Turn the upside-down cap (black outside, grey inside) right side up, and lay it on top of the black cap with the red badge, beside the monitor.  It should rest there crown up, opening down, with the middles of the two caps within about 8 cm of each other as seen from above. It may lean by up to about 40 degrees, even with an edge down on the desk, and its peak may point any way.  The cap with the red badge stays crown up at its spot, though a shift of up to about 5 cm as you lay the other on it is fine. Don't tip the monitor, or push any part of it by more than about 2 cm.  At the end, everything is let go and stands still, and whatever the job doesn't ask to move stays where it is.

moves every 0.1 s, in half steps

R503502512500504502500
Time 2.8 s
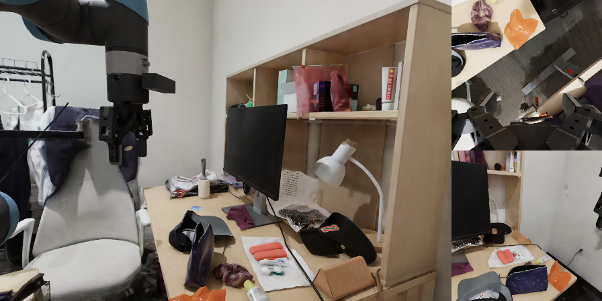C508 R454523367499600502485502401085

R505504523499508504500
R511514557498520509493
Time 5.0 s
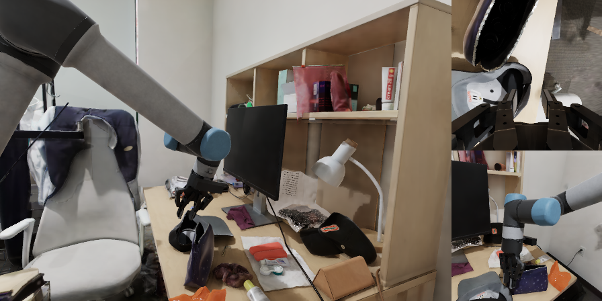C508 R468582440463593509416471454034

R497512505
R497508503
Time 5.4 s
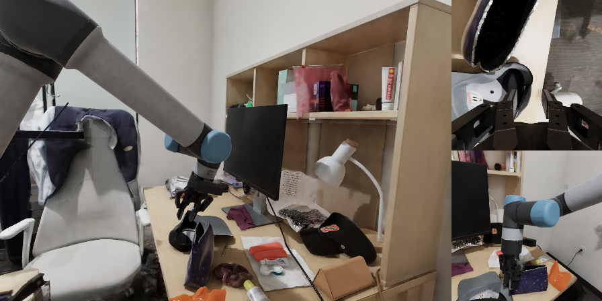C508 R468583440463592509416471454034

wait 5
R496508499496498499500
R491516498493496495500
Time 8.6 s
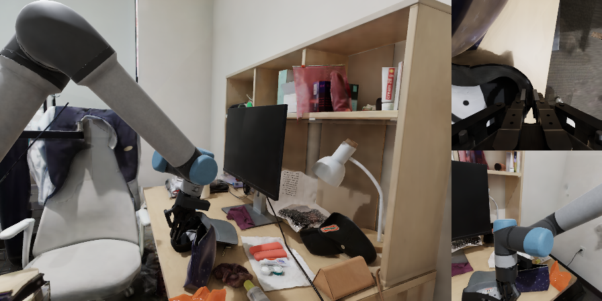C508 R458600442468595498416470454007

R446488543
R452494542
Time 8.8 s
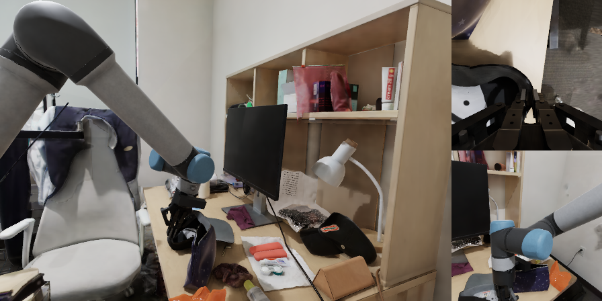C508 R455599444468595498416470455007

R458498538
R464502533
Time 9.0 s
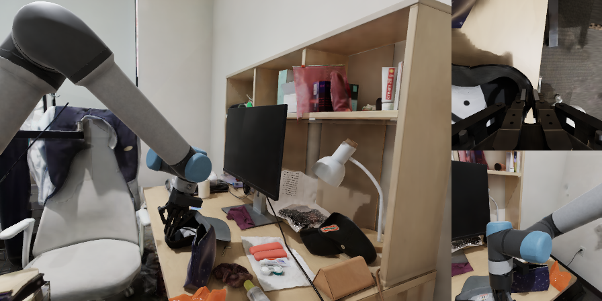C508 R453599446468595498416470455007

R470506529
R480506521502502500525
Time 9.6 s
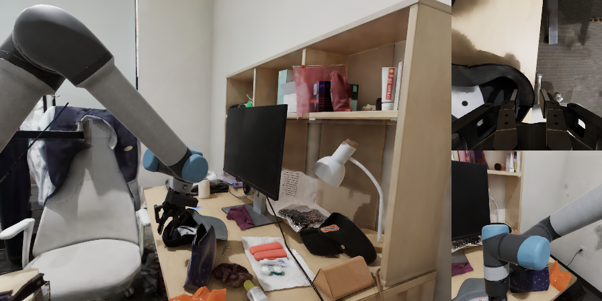C508 R449600449468595498415470456030

hold
hold
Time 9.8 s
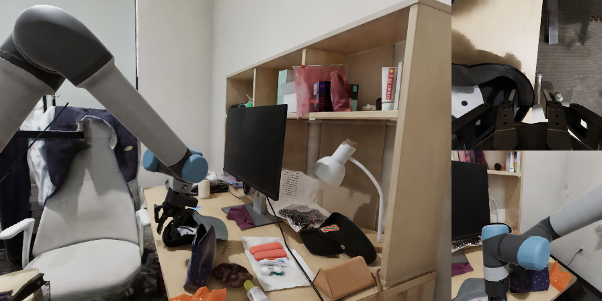C508 R449600449468595498415471456032

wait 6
R500500498504504501500
R500498498511508504500
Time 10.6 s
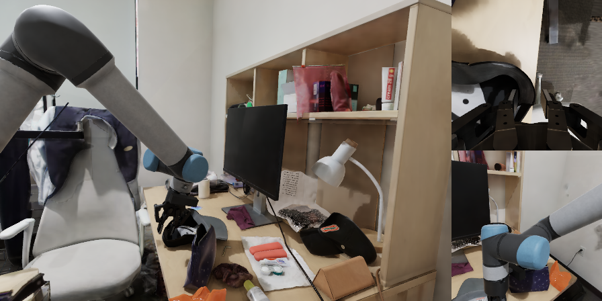C508 R449600450468595499415471456032

R500496500525518509500
R502494500536528512500
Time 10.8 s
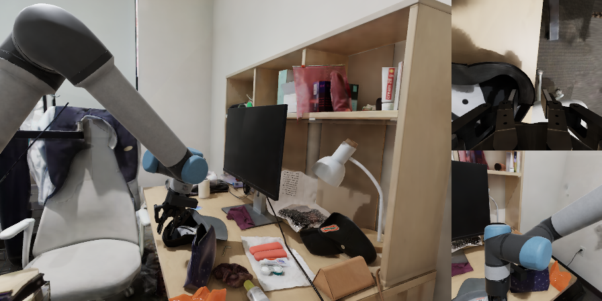C508 R449600450466594504415471457032

R502490500551540517500
R504488499562550521500
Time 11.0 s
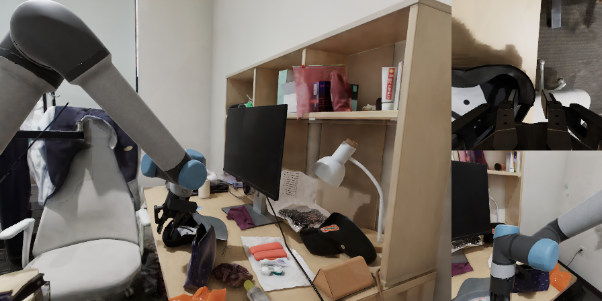C508 R449600450464592515412472461032

R503486497571556523500
R503482497576560526500
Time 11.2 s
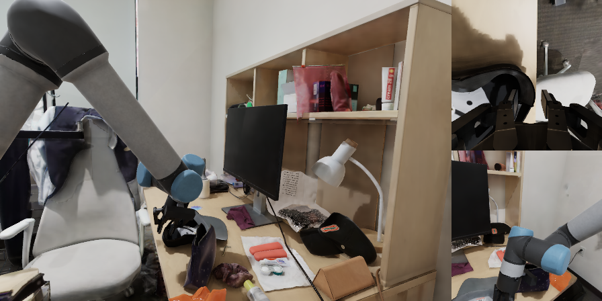C508 R449600450462587532410473467032

R503480497573558524500
R503480495571554523500
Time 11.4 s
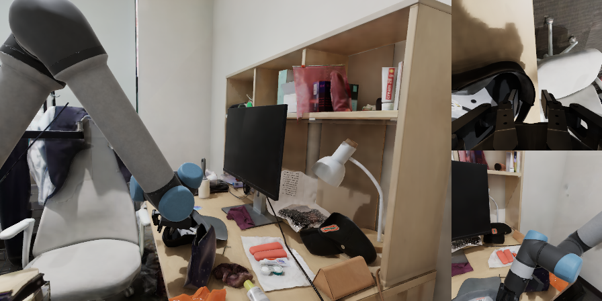C508 R449599451463578550407473474032

R503482495555542518500
R501486494544534514500
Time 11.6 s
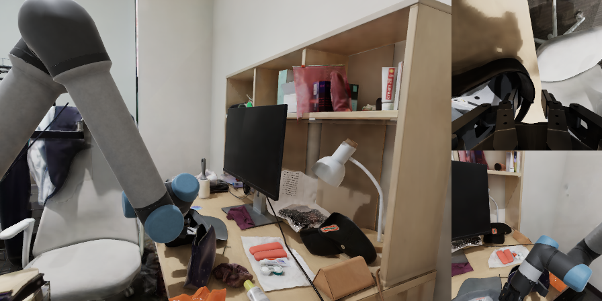C508 R449598451466569563406472479032

R499490494529522510500
R499494494516514507500
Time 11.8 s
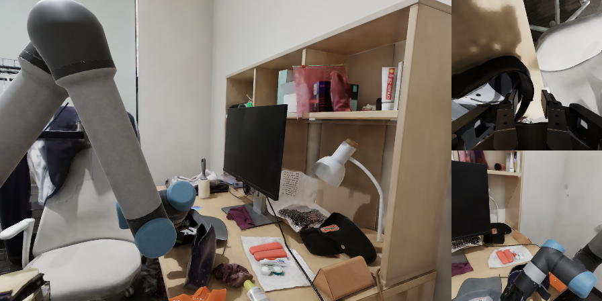C508 R449597450468564570406472482032

R499498494509508504500
R499500494
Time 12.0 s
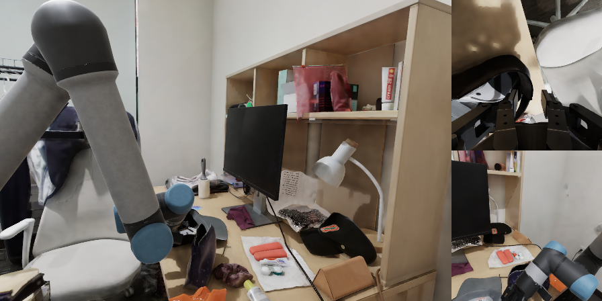C508 R449597450468562572406471483032

R499502496
R499502496
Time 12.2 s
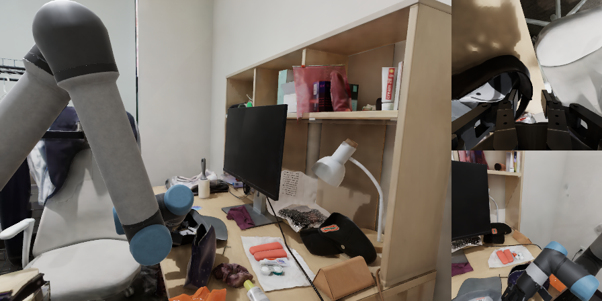C508 R449597450469561572406471484032

hold
hold
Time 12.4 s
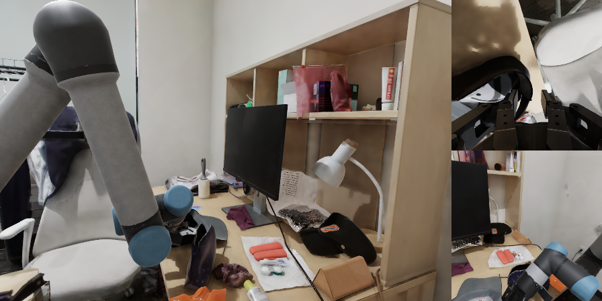C508 R449597450469561573406471484032

hold
hold
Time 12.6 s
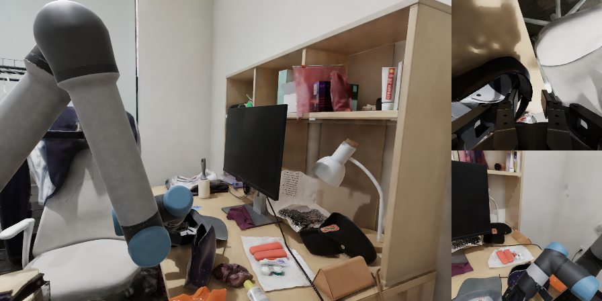C508 R449597450469561573406471484032

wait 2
R500500502504500501500
R500500502508502500500
R501500504521508503500
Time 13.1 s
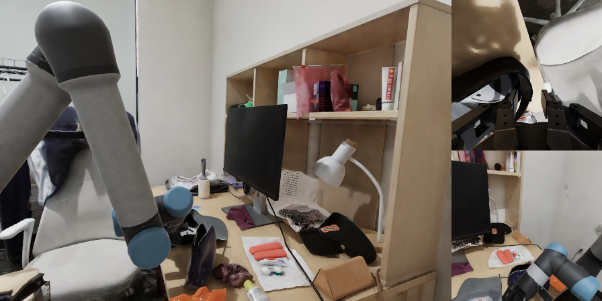C508 R449597450469560574406471484032

R501502504532512505500
R499502506543516507500
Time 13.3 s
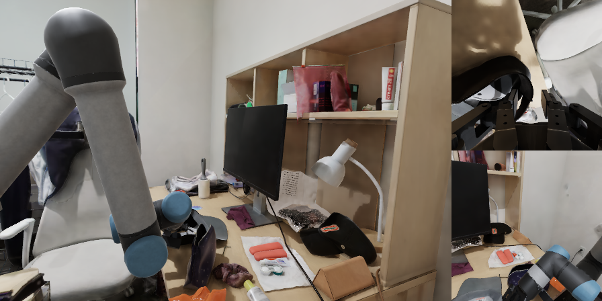C508 R449597450470555578406471485032

R499502506549518507500
R497500505543516507500
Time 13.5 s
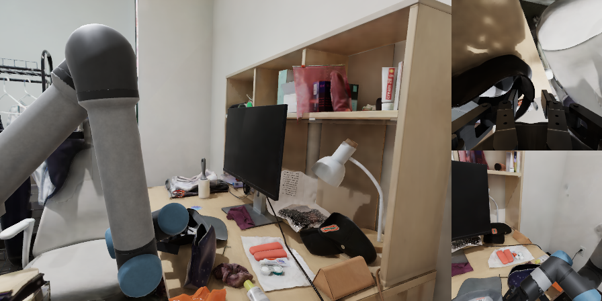C508 R450598451472547584406471485032

R497500503536512506500
R496500501524508505468
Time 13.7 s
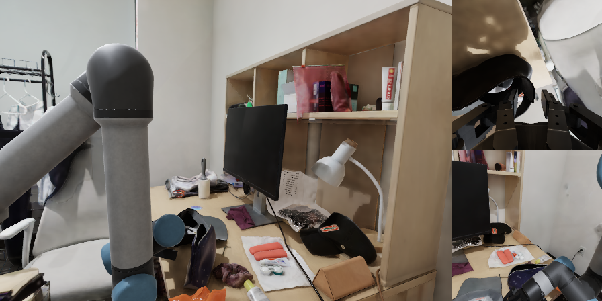C508 R450598451474541588405471486032

R496500501515504503468
R498500500508502500468
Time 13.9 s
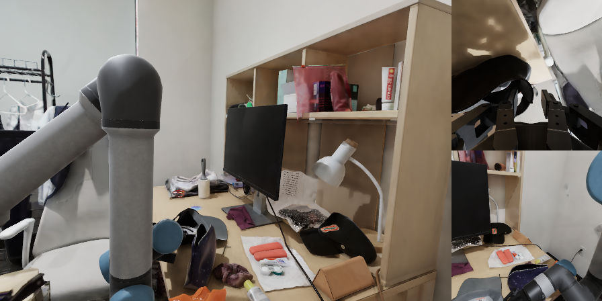C508 R449598451475536590406470486027

hold
R502500502502502500478
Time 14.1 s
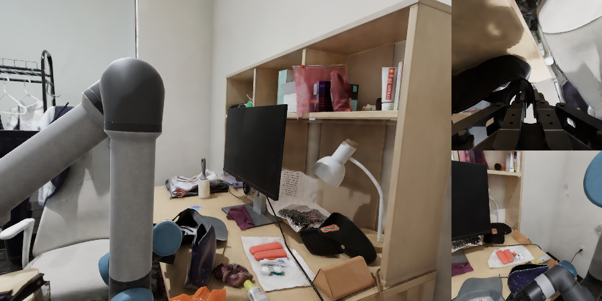C508 R449598451475535590406470486008

R502500502502500500492
R502500502500500500492
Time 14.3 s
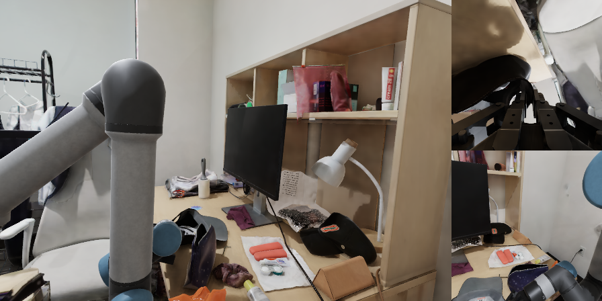C508 R449598451476535591405471486008

R502500502500500500492
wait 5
R498486498
R498472498
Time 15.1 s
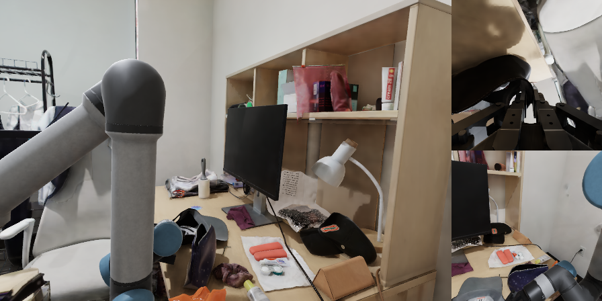C508 R449598451476535591406470486008

R495444497
R493418495
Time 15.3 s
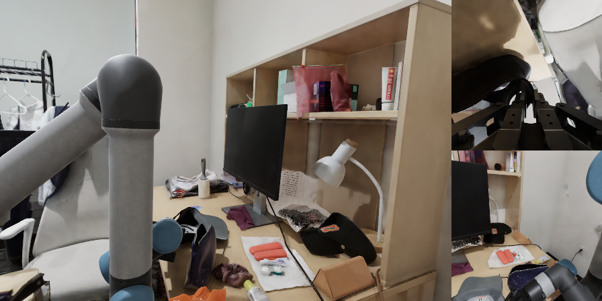C508 R449595451475535590406470486008

R492390494
R491370490
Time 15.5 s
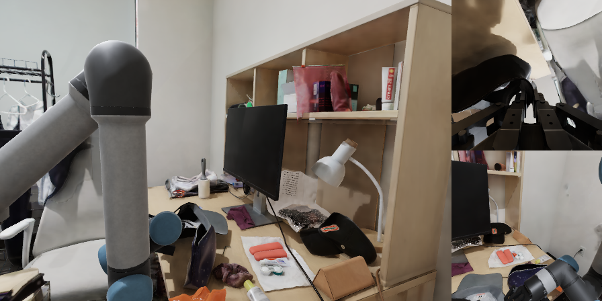C508 R449589451475535590406470486008

R500350482
R506336472503502497492
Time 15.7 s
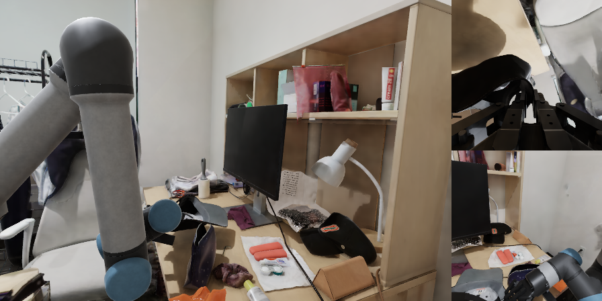C508 R449581450476535590406470486008

R535344445515498493492
R560358421524494486492
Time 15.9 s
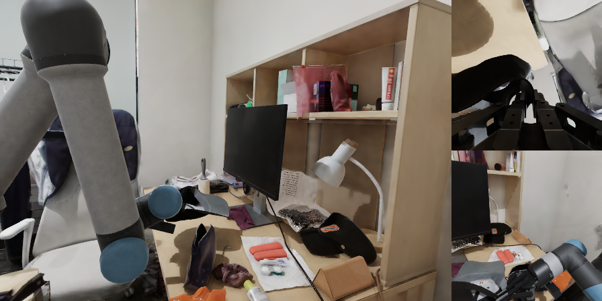C508 R451571448476534591405471485008

R555394426524494486492
R577410406538500477492
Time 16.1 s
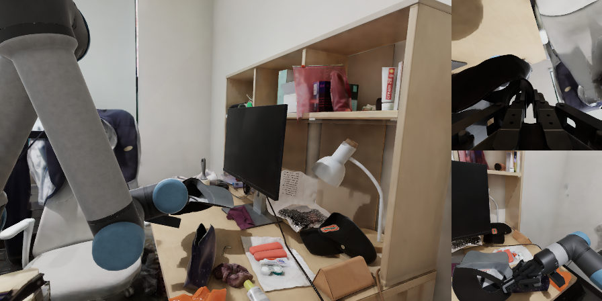C508 R455564443475530592405475482008

R584426401547506473492
R578442412543510474492
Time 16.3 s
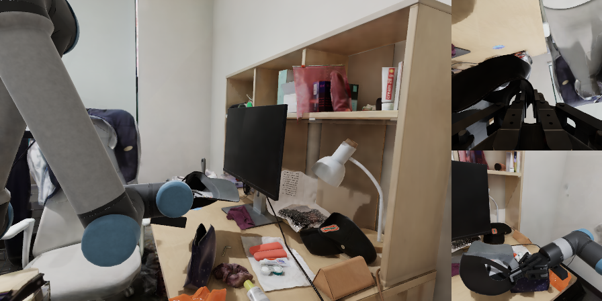C508 R459560437476523594404481480008

R596446398550526460492
R611446384556542448492
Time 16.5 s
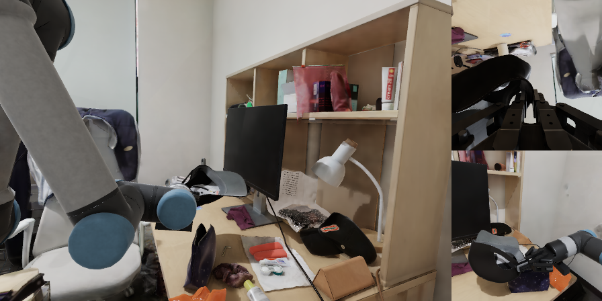C508 R465557432481515597402490483008

R613452384552546441492
R596464400541544447492
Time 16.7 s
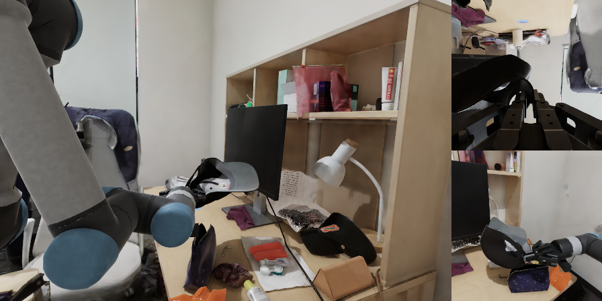C508 R472554425492505600400503492008

R569476427528536459492
R543484453512532473492
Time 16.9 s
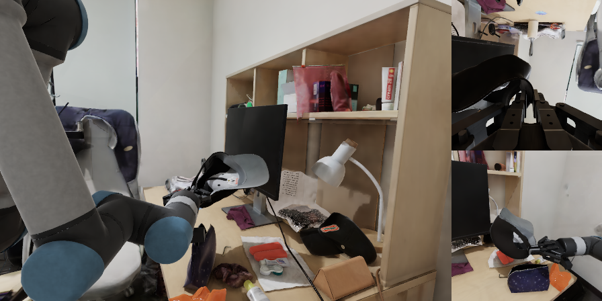C508 R477552420499498600401512499008

R558482441511546460492
R576478429502560448492
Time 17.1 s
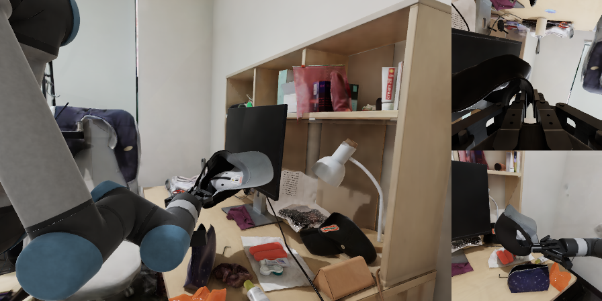C508 R479552417504495600402517505008

R571478433499558449492
R595474413492576430492
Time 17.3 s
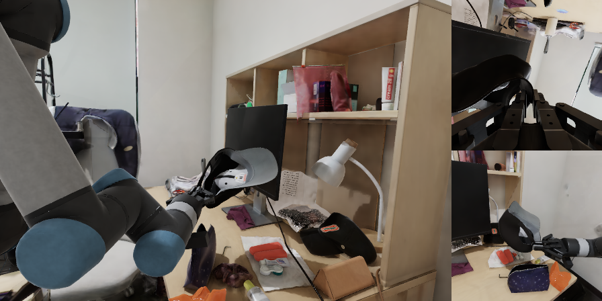C508 R482551415511493599404523513008

R612476398476584413492
R626478389462592398492
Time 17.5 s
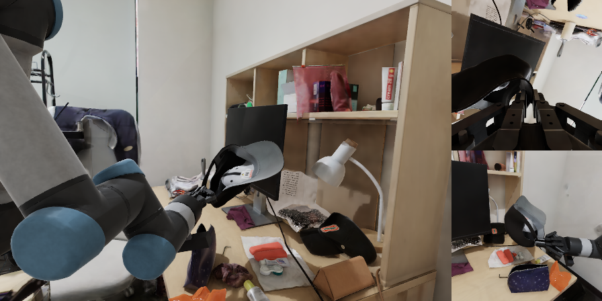C508 R485550412519492598407531521008

R633484390447592385492
R637490391435590375492
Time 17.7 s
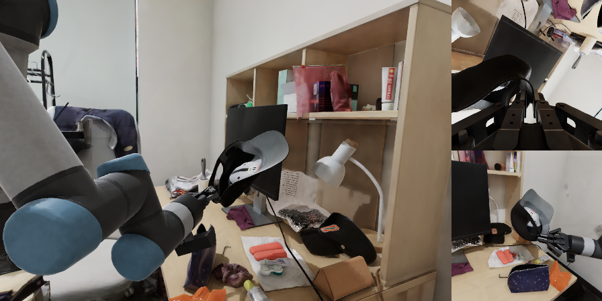C508 R493549406536492593421550535008

R641494398423586368492
R643498406412582366492
